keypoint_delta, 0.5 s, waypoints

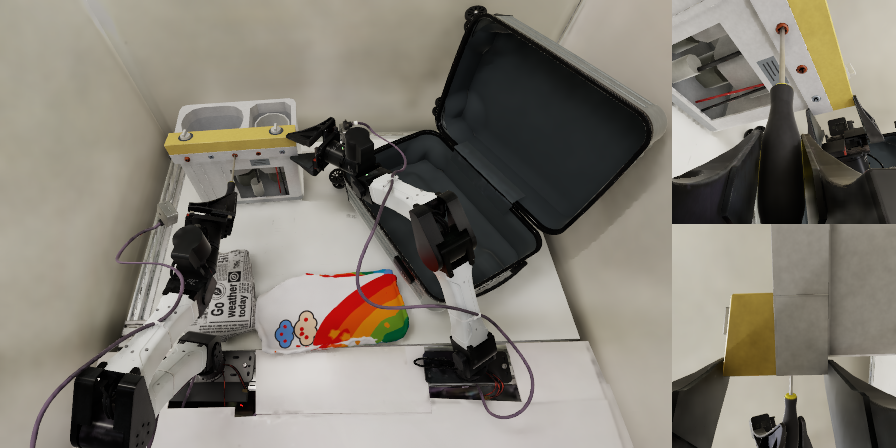R -123 698 674, -82 4 58, 2 100 -4, 70. L -272 710 513, -5 3 100, 38 -93 5, 27. Camera 949, -2 85 53, 100 2 0

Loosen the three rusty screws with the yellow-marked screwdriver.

R503500502501538498499457502 L500502500479518497520471502
